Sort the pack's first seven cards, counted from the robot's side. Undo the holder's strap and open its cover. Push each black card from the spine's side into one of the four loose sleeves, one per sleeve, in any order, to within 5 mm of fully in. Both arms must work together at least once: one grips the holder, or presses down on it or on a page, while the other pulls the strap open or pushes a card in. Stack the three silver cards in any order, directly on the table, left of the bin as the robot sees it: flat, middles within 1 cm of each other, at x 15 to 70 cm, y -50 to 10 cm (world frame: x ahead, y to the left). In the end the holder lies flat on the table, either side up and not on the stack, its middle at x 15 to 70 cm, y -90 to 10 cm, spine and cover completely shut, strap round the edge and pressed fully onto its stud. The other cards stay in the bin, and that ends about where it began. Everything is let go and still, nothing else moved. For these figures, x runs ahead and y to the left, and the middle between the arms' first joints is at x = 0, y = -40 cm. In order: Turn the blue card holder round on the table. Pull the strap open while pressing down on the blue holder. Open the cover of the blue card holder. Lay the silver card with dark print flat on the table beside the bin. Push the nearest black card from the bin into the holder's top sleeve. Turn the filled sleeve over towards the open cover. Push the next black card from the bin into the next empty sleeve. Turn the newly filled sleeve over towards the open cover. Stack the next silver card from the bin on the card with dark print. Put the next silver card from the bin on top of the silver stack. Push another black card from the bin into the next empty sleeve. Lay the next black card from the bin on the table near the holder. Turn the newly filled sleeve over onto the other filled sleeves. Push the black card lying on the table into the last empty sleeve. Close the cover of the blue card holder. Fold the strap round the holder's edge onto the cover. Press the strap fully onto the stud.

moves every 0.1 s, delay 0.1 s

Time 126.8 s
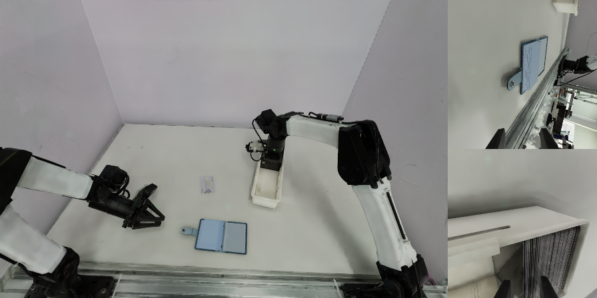C540 R553652417514591539524459588023 L455650342588548492547412496030

R497499508
R498499507
R498499507
R498499507
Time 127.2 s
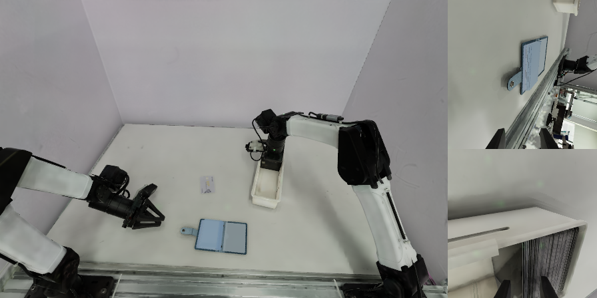C540 R553652417513591540525458587023 L455650342588548492547412496030

R498499506
R499499505
R500498504
R500497503
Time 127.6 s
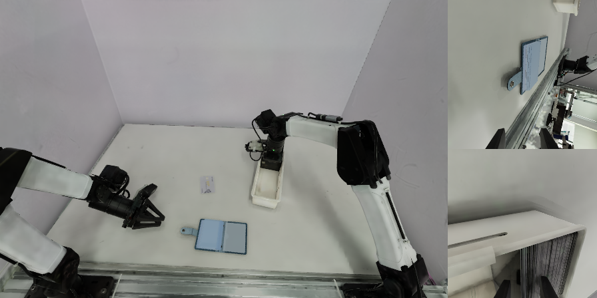C540 R552653418512591540525458587023 L455650342588548492547412496030

R500497503
R500497502
R500497502
R500497501
R499498501
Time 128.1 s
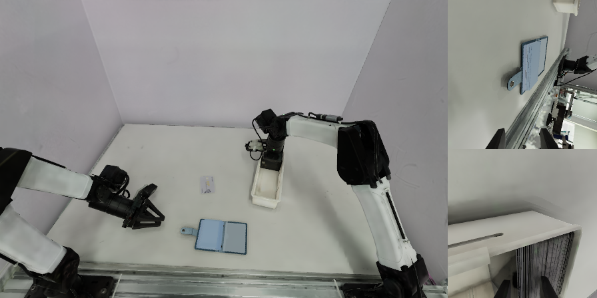C540 R552652418512590541525457587023 L455650342588548492547412496030

hold
R500499500500500499496
R500500499499500499495
hold
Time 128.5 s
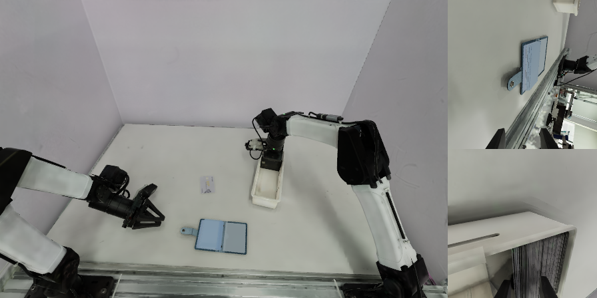C540 R552651419512590542525457586020 L455650342588548492547412496030

R501502498
R501502498
R501501498
R501500498
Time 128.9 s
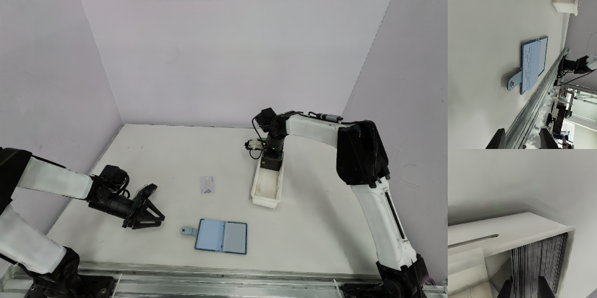C540 R552652419512590541525457587019 L455650342588548492547412496030

R501499498
R500497498500500500491
R500495499501500500491
R500495499501500500491
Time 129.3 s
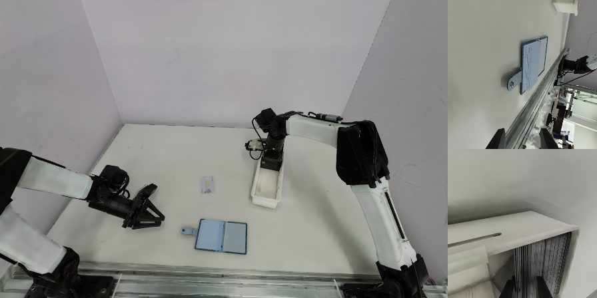C540 R552652418513591540525458587011 L455650342588548492547412496030

R500494500
R499494500501500500491
R499494501502500500494
R499494501
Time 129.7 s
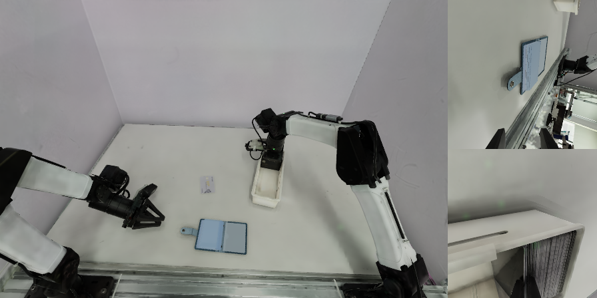C540 R552652418513591540525458587001 L455650342588548492547412496030

R499494501
R499494501
R500494501
R500495501
R501495502
R501495501
R501495502
R500495501
R501495501
R501495501
R501496501
R500497501
hold
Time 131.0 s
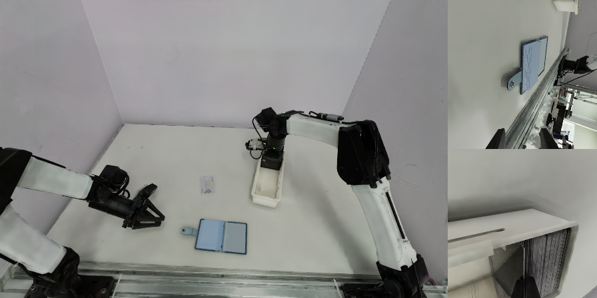C540 R553650419513590541525457587001 L455650342588548492547412496030

hold
R500502499
R500502499
R500502499
R499502499
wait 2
R499500497492500502499
R498499495486500504499
R497497492482500505499
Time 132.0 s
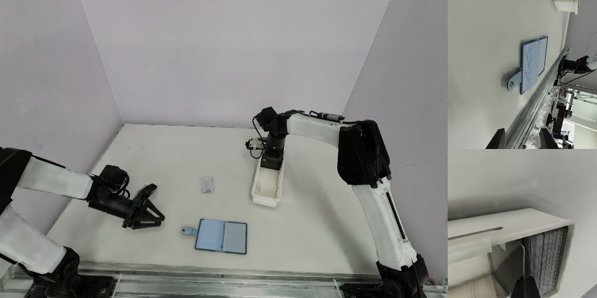C540 R552648419512591541525458587001 L455650342588548492547412496030

R498505487479500505499
R499512482481500503499
R499512480485499501499
R499500480492499499499
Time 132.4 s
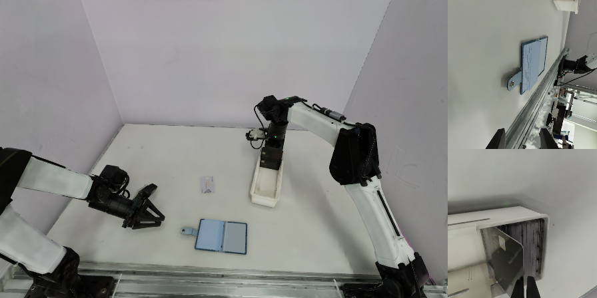C540 R552643419509594533527466590001 L455650342588548492547412496030

R499488484498500498499
R498473484505500497499
R498459481510500496499
R496464483509500496499
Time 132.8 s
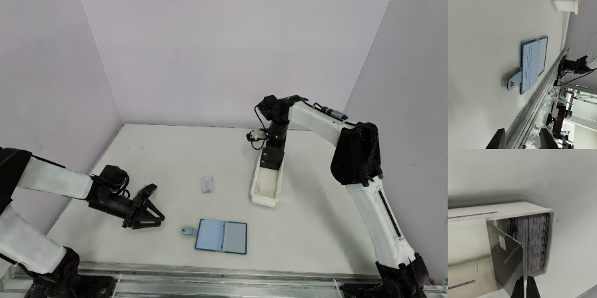C540 R553640417511593535525463589001 L455650342588548492547412496030

R496474489506501498500
R497491496
R500507497
R500510497498502499500
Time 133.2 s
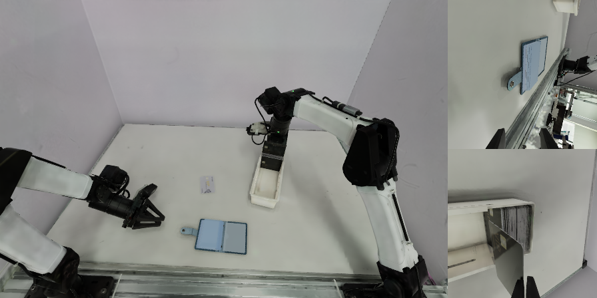C540 R551630415512589543524455586001 L455650342588548492547412496030

R500510497497501499500
R499510497497501499500
R499509497
R499509497
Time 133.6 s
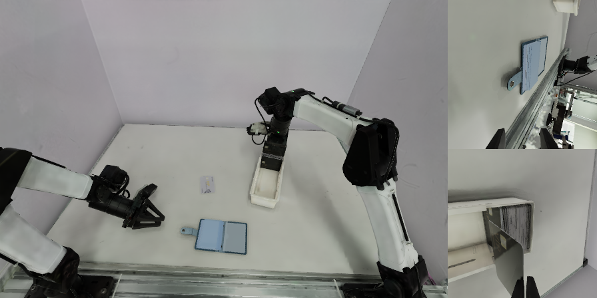C540 R552631415512590543526456586001 L455650342588548492547412496030

R499508497
R499507498
R498504498
R498500499
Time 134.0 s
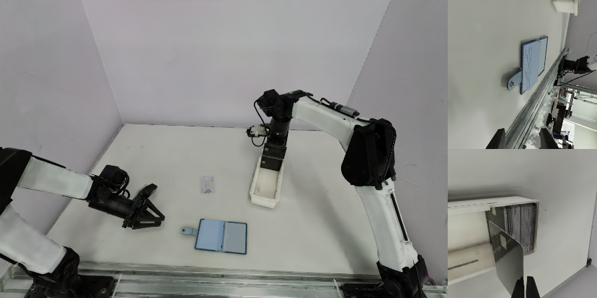C540 R552633414514590540525457587001 L455650342588548492547412496030

R498498500
R499497501
R500497501
R500497501
R500497501
R499497501
R500498501
R500497501
R500497501
R499498501
R500498501
R499498501
R499498488498506506500
R498498475495511511500
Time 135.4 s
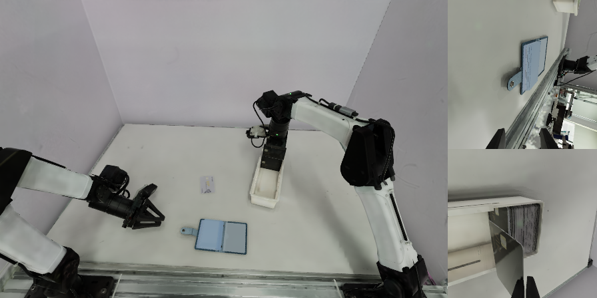C540 R551634413513591539527459587001 L455650342588548492547412496030

R498498462492516515500
R498495454491519517500
R496490452491521519500
R494490451491521520500
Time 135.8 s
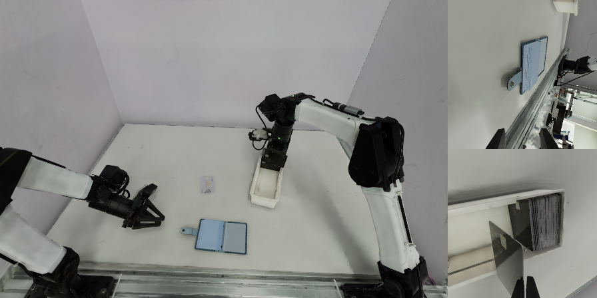C540 R552634404508595531544469584001 L455650342588548492547412496030

R494494450490522520500
R494498450489522519500
R493498452489522520500
R492498453489522520500
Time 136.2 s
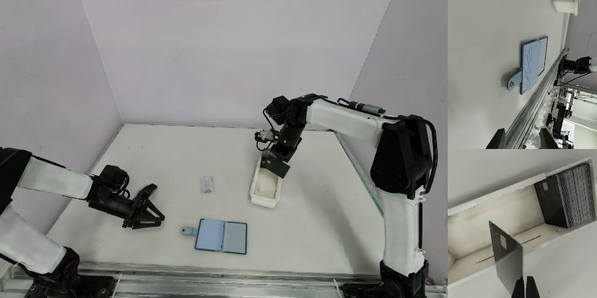C540 R552633390498598521564485576001 L455650342588548492547412496030

R492498453489522520500
R492497453490522520500
R491499453490522521500
R490501453490521521500
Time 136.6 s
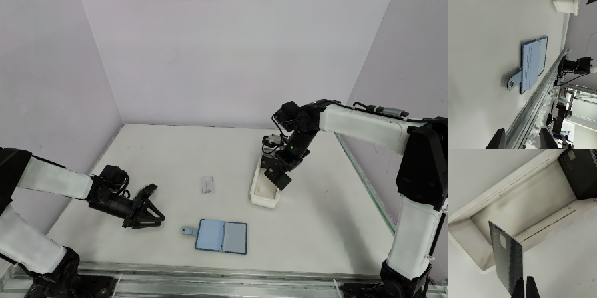C540 R552633377486598514579503561001 L455650342588548492547412496030

R490503455489521521500
R489505456489521521500
R489505456489522521500
R489505455489521521500
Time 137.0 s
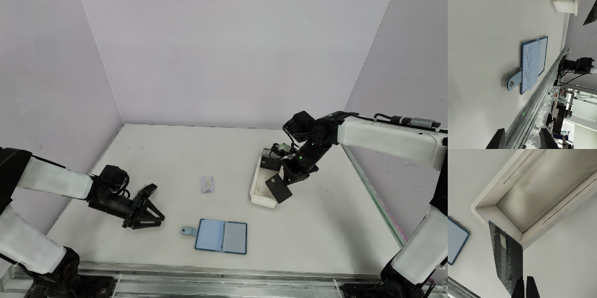C540 R551634363472595509588522543001 L455650342588548492547412496030

R489506456489521521500
R489509457489521521500
R489520462489520520500
R490529465490518518500
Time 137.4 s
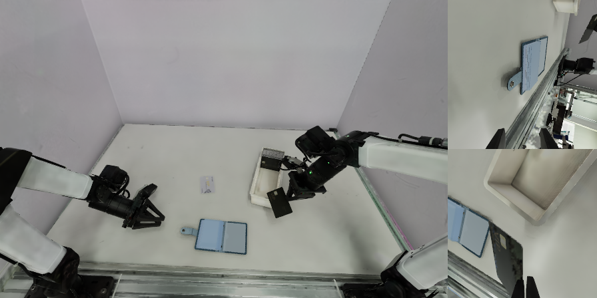C540 R551637350458590508589539523001 L455650342588548492547412496030

R489532472491516517500
R489531472492516517500
R488526474493516517500
R489520477495514517500
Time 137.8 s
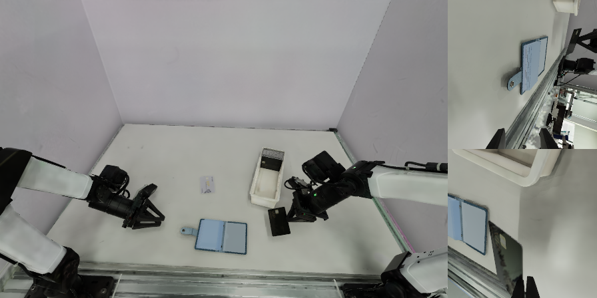C540 R550649340449586507586550504001 L455650342588548492547412496030

R489514480495513516500
R490511484496511514500
R491509485496510512500
R492508486496508511500
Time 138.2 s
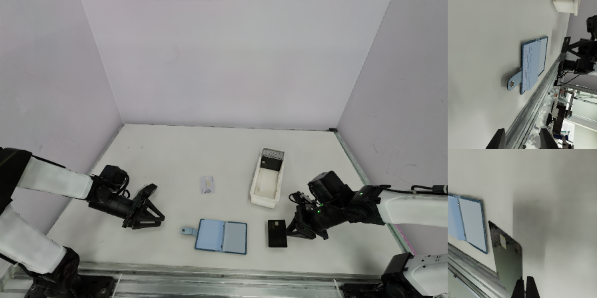C540 R549653334441580511580559493001 L455650342588548492547412496030

R494507488497507509500
R496507489497506508500
R497505491498504506500
R498507494499502504500
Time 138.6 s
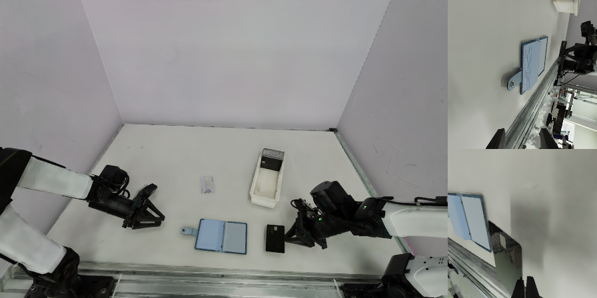C540 R547655331437576512575564486001 L455650342588548492547412496030

R499509496499501503500
R500513496
R502515495
R502513495
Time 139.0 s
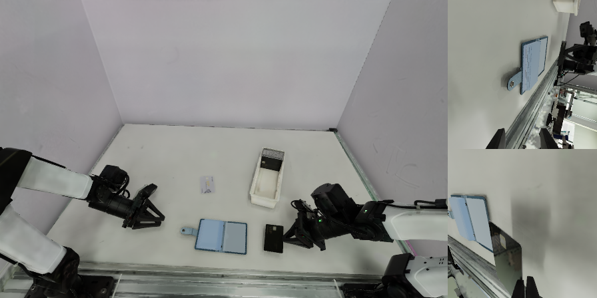C540 R547656331436575513574566485001 L455650342588548492547412496030

R502509495
R502508495
R503508495
R503508494
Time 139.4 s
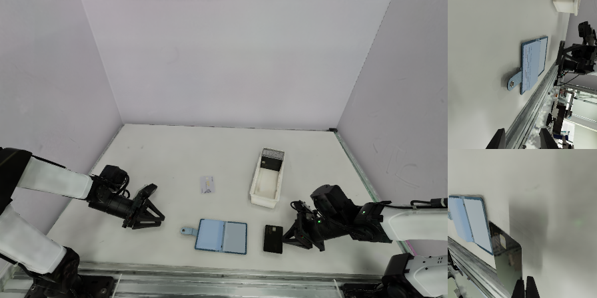C540 R546656331435575514573566485001 L455650342588548492547412496030

R503508494
R501504496
R500501498
hold
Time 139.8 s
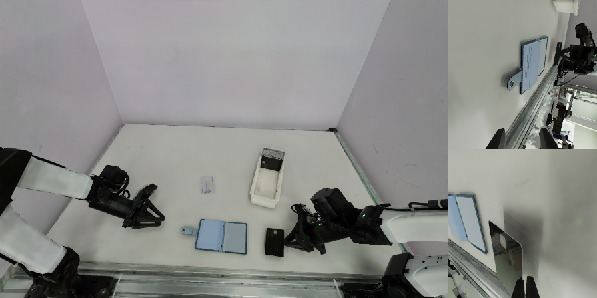C540 R547658330435575512574566485001 L455650342588548492547412496030

R500503499
R500506500
R500509500
R500510500
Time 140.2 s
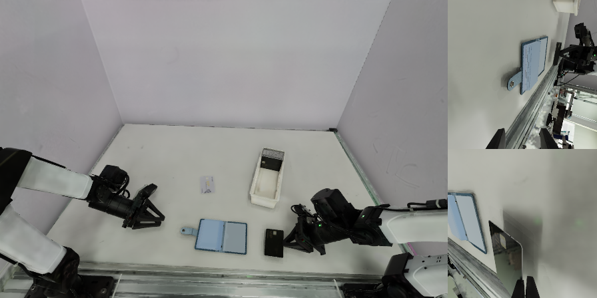C540 R547660329435576512574566484000 L455650342588548492547412496030

R499508501
R499508501
R498504502501500501514
R498501502501500501512
